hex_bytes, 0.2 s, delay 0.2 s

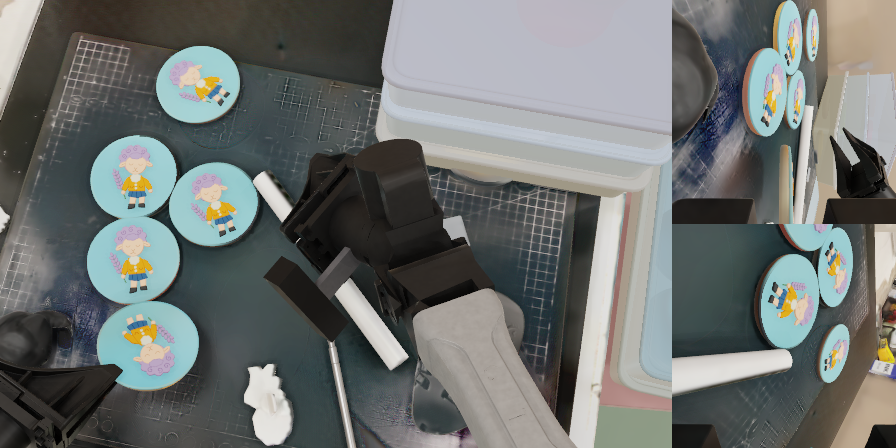R -8 813 298, -59 66 47, -51 -75 42, 30. L -220 824 86, 52 36 77, 23 -93 28, 8. Camera 893, 0 96 28, 100 0 0

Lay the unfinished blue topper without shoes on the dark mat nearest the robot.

8008008008008008009A07F47CB8188257F57E9B7C
